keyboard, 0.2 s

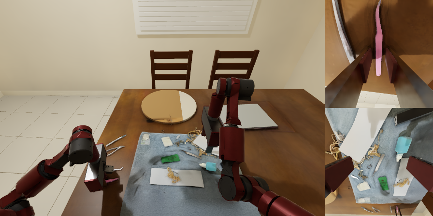R 193 550 456, -1 100 1, -3 1 -100, 92. L -256 648 332, 0 100 -1, 18 -1 -98, 23. Base. Camera 662, -1 61 79, 100 1 0

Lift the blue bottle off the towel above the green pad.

L> r7 w1 x1
